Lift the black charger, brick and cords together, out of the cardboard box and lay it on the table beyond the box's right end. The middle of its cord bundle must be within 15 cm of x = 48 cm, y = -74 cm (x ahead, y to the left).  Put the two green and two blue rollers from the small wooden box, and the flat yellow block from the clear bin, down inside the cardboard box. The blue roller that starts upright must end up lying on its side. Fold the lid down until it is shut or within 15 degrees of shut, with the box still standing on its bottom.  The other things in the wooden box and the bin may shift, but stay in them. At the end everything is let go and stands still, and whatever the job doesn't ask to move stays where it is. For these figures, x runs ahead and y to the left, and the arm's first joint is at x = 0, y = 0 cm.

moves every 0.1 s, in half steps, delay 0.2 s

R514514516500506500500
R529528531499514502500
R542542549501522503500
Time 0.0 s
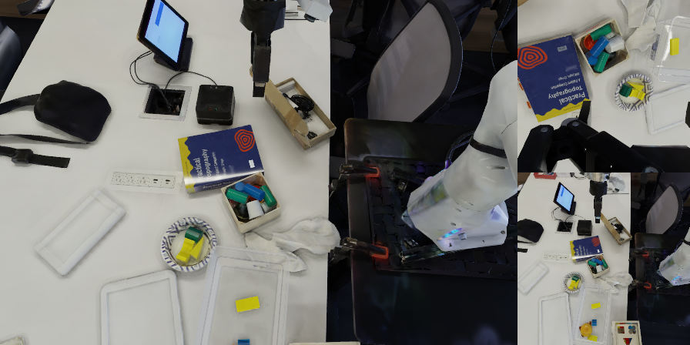C562 R500626366496596473502473404089e605521335

R552550560502526505500
R557552560502528505500
R543534540502522505500
R542532537502522505500
R542532542501526507500
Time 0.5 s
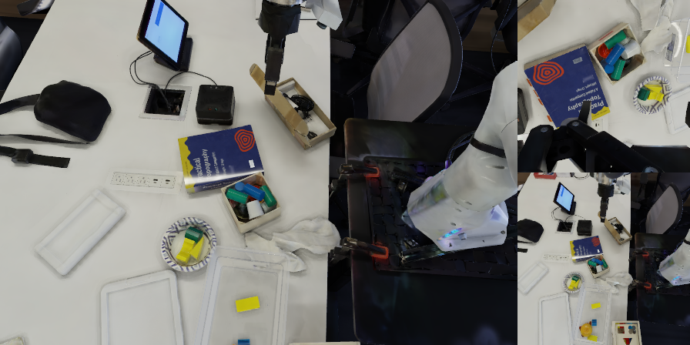C562 R508635375492596474491474404089e606521335

R549538550501530507500
R543530540499524506500
R543532540498526508500
R541534543500528509500
R545542552502532510500
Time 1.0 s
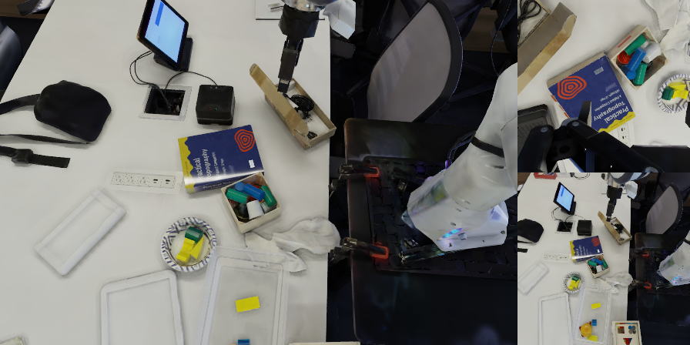C562 R516643384488597477477475406089e607521336

R537534542501526507500
R538538544501526507500
R538542549502526505500
R542550558502530505500
R535542550502522505500
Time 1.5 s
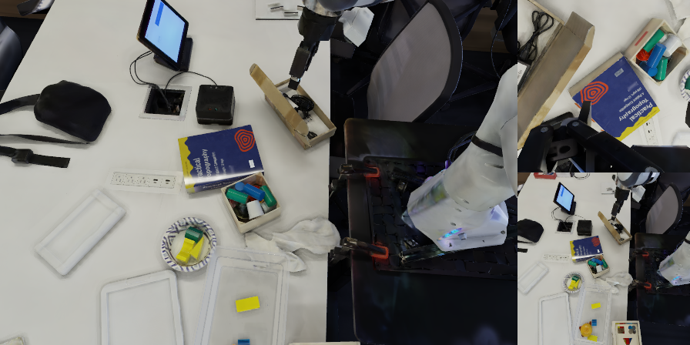C562 R524650393482596480463474411089e608521338

R536548552502522505500
R536552557503522504500
R541558564504526505500
R535548554504520502500
R535554554504522502500
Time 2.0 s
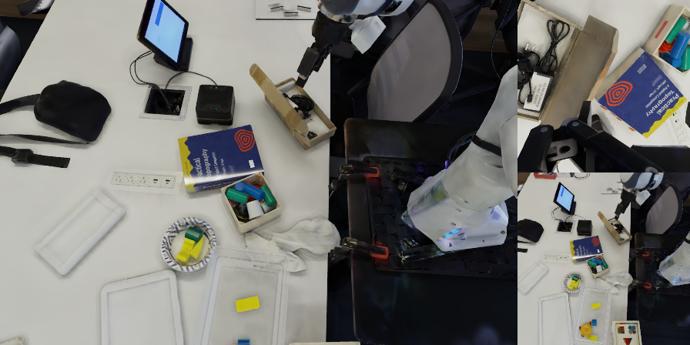C562 R531658401476596484449473418089e603521340

R533558558505524503500
R534566565505528503500
R529556558504522500500
R525562560505522498500
R521568565506524501500
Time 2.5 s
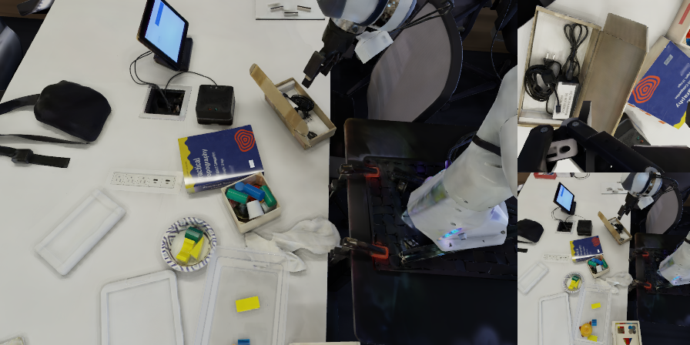C562 R538668409472595489437472427089e593524344

R519578568506528501500
R514564556505520498500
R508570551505516498500
R500568545505514498500
R496568543506514501500
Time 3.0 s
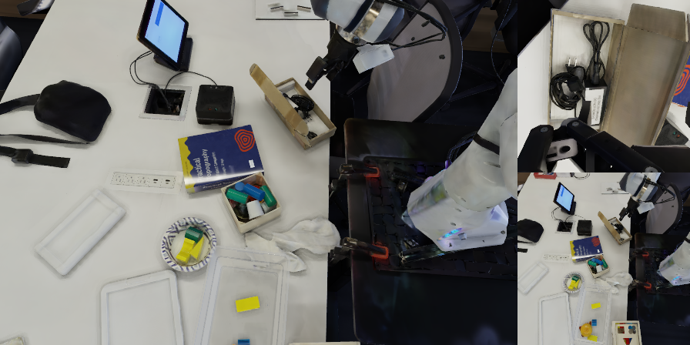C562 R542680417469595494426473438089e580529349

R498564539505514498500
R499554538505510498500
R495544531504506500500
R493536526504504500500
R491528522
